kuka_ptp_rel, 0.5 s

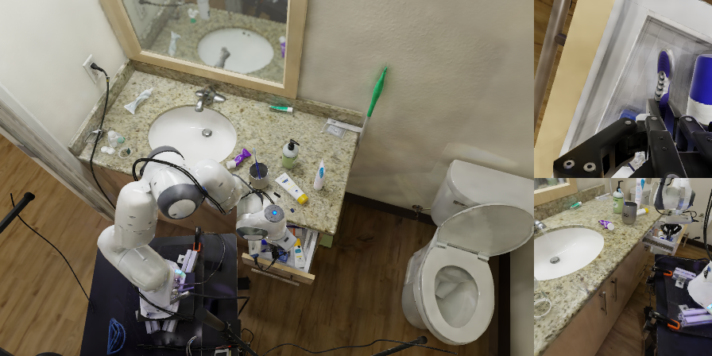R joints -41 28 -29 -141 25 163 -5, 449 101 -91, 0 -10 -100, -3 99 -10, 12. Camera 406 -275 1332, 2 45 -89, 100 -4 0

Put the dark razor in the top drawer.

PTP_REL {A1 -0.42, A2 -0.13, A3 0.36, A4 0.01, A5 0.31, A6 -0.03, A7 -0.46}
GRIP(26.9)
